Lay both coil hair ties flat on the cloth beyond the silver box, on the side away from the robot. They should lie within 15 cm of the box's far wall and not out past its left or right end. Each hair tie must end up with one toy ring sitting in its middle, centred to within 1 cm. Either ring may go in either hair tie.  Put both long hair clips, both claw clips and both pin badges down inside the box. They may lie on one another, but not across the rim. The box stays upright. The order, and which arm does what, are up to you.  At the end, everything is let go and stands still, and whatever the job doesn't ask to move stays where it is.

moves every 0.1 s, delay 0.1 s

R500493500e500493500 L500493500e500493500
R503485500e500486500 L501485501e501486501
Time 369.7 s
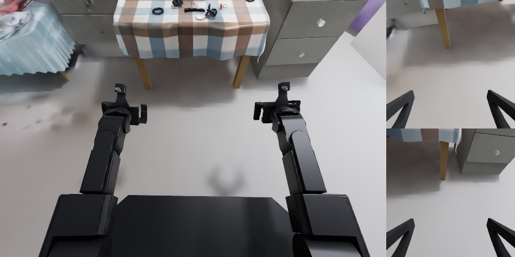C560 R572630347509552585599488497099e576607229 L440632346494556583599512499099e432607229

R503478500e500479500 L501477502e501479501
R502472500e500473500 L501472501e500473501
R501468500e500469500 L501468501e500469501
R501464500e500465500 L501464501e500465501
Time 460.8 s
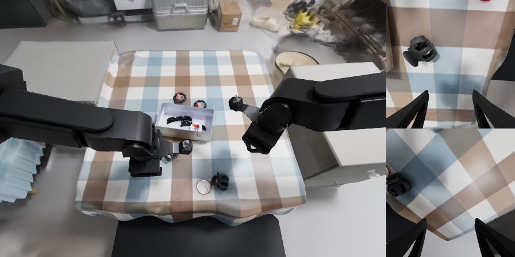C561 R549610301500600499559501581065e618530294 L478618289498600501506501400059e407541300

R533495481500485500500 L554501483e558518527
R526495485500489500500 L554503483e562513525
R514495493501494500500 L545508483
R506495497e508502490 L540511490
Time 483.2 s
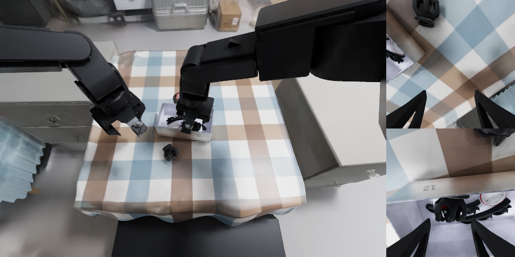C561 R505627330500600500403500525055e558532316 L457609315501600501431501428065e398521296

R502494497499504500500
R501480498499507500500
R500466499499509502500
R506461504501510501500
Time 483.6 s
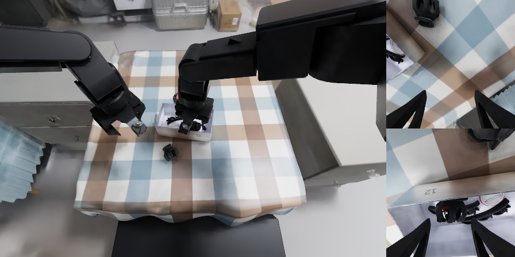C561 R504625328501600499405502531055e560532316 L457609315501600501431501428065e398521296

R508464505501508502500
R516469509501508502500e522474500
R528475508501509501500e528471499
R538478513503509499500
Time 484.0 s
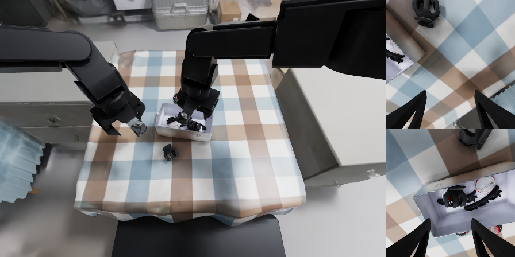C561 R508614328499600497410501543055e568528316 L457609315501600501431501428065e398521296

R540486509501510500500 L507506498501501499500
R538492506500510500500 L513512495502502498500
R539494505500510500500 L518516491502503497500
R540494508501510500500 L528512488502504496500
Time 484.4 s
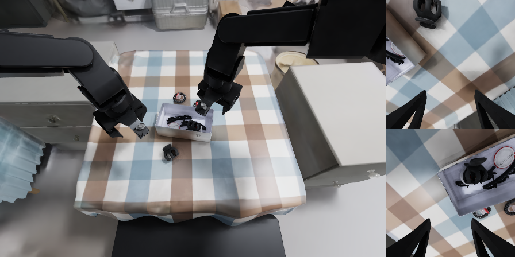C561 R523611331500600498417501556055e580524314 L459612314502600503432503427065e399523297

R540493508501510500500 L538506488504505495500
R540493507501510500500e531487489 L543504485504507495500
R538493506501510500500 L543504482503507495500
R535493506501509500500 L540503484503506495500
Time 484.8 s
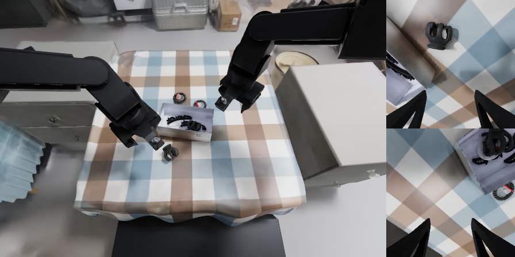C561 R538611334500600498426502567055e591522310 L470616310507599508430511430065e402529299

R528494505501507501500 L536501485503505495500
R517494503501504501500 L524500490502504497500e509513505
R513494502500503500500 L519502492502504497500e508514503
R512494502500503500500 L519505495502503497500
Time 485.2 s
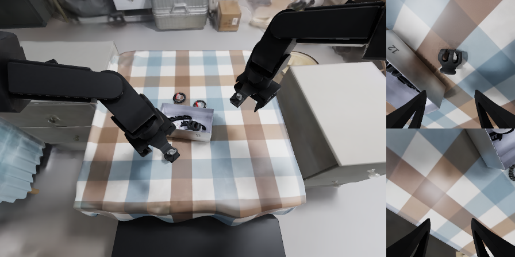C561 R547611335500600498432501573055e599521307 L479617306512599512427517433065e407534302

R515494504501504500500 L519505493501503497500
R515493504501504501500 L518504494501503498500
R509493503 L512505496
R504493504 L509506498
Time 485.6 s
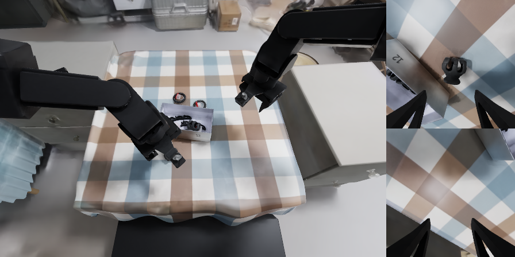C561 R551611335500600498435502576055e601521306 L483619304514598513427519435065e408537302

R501493504 L506507499
R501493503 L505506499
R501493503 L505507500
R501493503 L505508501
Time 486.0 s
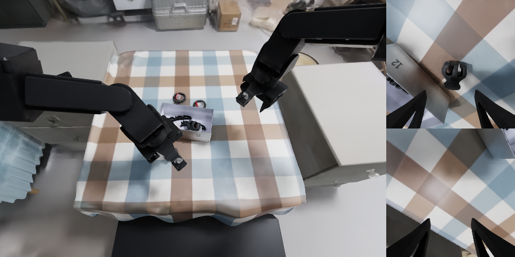C561 R551611335500600498435502576055e601521306 L484620303515598513426520435065e409539302

R501494503 L505506501
R501496501 L505503500
R500498500 L505502501
R500499499 L505502501
